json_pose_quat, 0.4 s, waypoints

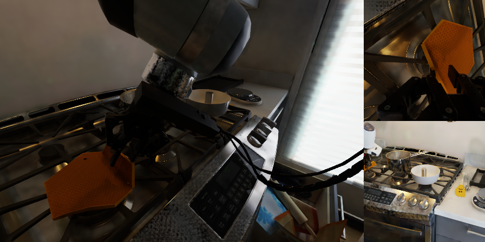R 462 348 84, 8 50 -86, 16 85 51, 29. Camera 158 402 324, 75 -49 -45, -52 -85 4
{"arm": {"position": [0.462, 0.348, 0.084], "rotation": [0.020, 0.088, 0.961, 0.261], "gripper": 0.029}}

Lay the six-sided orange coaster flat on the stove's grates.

{"arm": {"position": [0.449, 0.309, 0.124], "rotation": [0.016, 0.085, 0.973, 0.212], "gripper": 0.059}}
